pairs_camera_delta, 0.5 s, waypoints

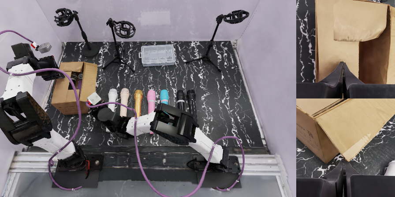R -263 33 845, -69 -55 46, 71 -64 30, 0. L -419 -113 851, 15 -19 97, 96 -19 -19, 0. Camera 834, -2 -49 -87

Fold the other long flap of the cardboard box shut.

R: position x=-6 y=-39 z=-41 rotation rx=-0.9 ry=-2.4 rz=-3.3 | L: position x=+1 y=+10 z=+5 rotation rx=-2.1 ry=-0.1 rz=+0.0
